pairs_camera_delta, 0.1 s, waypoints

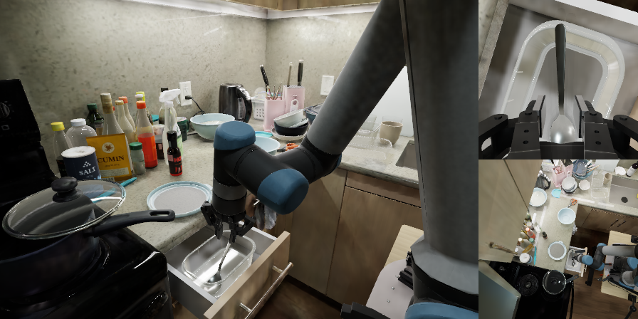R -33 186 651, -8 81 59, 94 27 -23, 26. Camera 420, 0 -92 -39

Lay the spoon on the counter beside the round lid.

position x=+0 y=+21 z=+14 rotation rx=-0.2 ry=-0.1 rz=-0.1
